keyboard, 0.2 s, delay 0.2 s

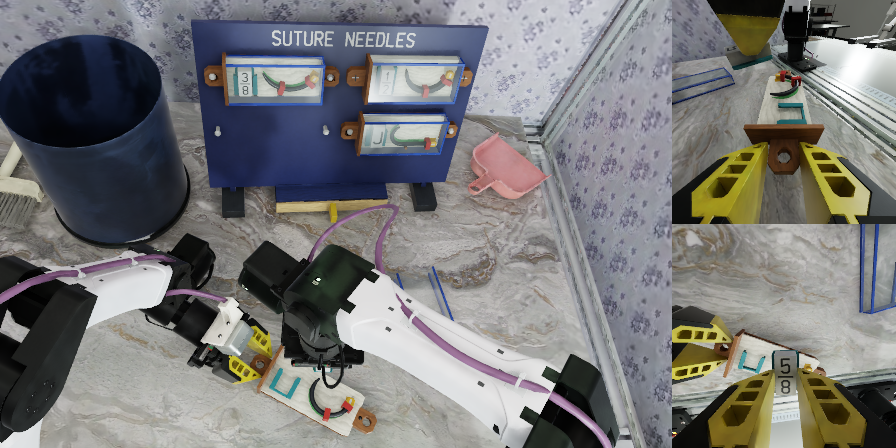R 59 714 221, 9 99 7, 100 -9 -2, 19. L -30 788 225, 84 35 -42, -44 -1 -90, 28. Camera 841, 9 85 51, 99 -11 0

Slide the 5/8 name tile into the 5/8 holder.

R> a3 f16 w1 e3 x14 L> x14
